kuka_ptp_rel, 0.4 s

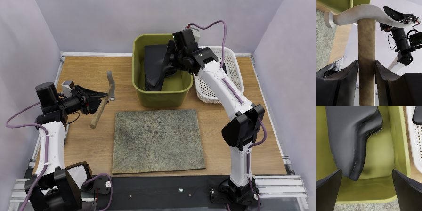R joints 34 119 126 -50 20 33, 467 -34 259, 75 12 -64, -3 -98 -22, 85. L joints 23 57 41 -17 64 -72, 269 241 257, 69 -68 -25, 33 -2 94, 28. Camera -169 18 940, 52 2 -85, 7 -100 2

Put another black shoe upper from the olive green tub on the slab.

R: PTP_REL {A1 4.68, A2 7.03, A3 6.60, A4 0.66, A5 2.61, A6 -2.53}
R: GRIP(86.2)
L: GRIP(0.0)
